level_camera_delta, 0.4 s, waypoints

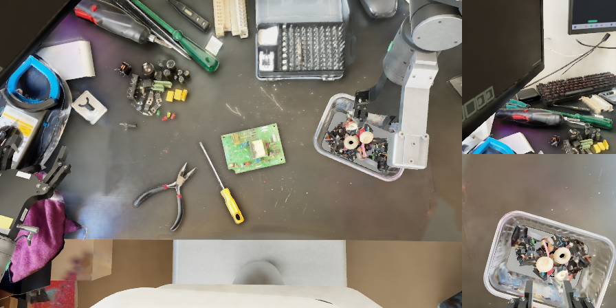R 185 767 165, -6 96 -27, -99 -3 14, 32. L -335 700 112, 25 27 93, 97 1 -26, 70. Camera 855, -6 99 15, 100 6 0

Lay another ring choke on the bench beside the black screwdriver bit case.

R500548486488480512501
